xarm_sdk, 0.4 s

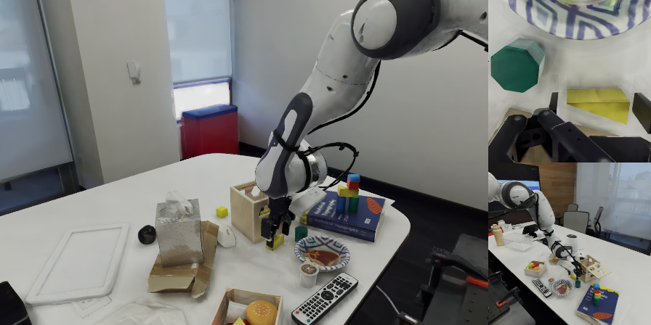R 616 -166 25, 5 -1 -100, 2 100 -1, 75. Camera 154 534 599, 60 -71 -36, -77 -64 -2
arm.set_servo_cartesian([616.2, -166.3, 24.8, -179.5, 2.9, 178.6])
arm.set_gripper_position(726)

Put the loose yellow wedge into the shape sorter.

arm.set_servo_cartesian([617.3, -165.7, 23.8, -179.8, 3.4, 178.4])
arm.set_gripper_position(727)
